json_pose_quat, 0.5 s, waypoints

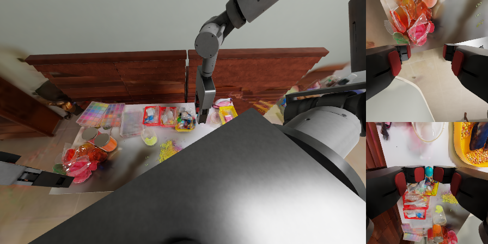R 431 -335 123, -1 0 -100, -89 46 1, 3. L 447 373 216, -1 2 -100, -71 -70 -1, 106. Base. Head -32 58. Camera 131 -31 726, 44 -28 -85, -53 -85 0
{"right": {"position": [0.431, -0.335, 0.123], "rotation": [0.005, 0.520, -0.854, -0.001], "gripper": 0.003}, "left": {"position": [0.447, 0.373, 0.216], "rotation": [0.007, -0.923, 0.385, 0.006], "gripper": 0.106}, "base": [0.000, 0.000, 0.000], "head": [-0.557, 1.013]}

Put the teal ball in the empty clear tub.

{"right": {"position": [0.371, -0.436, 0.121], "rotation": [0.004, 0.550, -0.835, -0.006], "gripper": 0.000}, "base": [0.000, 0.000, -0.002], "head": [-0.557, 1.011]}
